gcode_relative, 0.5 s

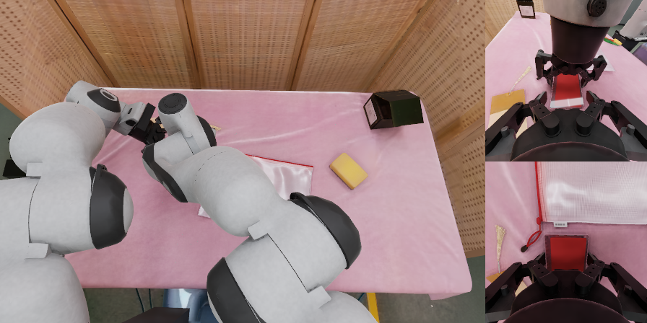R 582 160 6, -1 0 -100, -99 17 1, 85. L 598 216 47, -20 -74 -64, -98 16 12, 85. Camera 233 -13 862, 37 0 -93, 3 -100 1

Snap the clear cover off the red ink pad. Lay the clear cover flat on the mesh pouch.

T1 G91 G1 X0.3 Y0.0 Z-4.3
T2 G91 G1 X-5.4 Y-7.5 Z-19.3 A0.1 B0.2 C-0.6 S84.9
